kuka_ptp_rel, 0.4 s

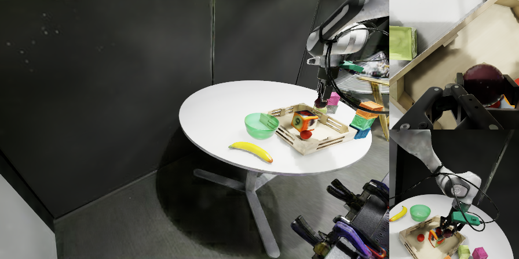R joints -18 41 -23 -92 14 121 -80, 517 -400 130, -14 6 -99, -58 81 13, 53. Camera 198 525 542, 69 -46 -56, -57 -82 -4

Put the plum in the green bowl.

PTP_REL {A1 4.17, A2 -0.75, A3 0.04, A4 -0.79, A5 -0.17, A6 -0.70, A7 8.35}
GRIP(33.2)
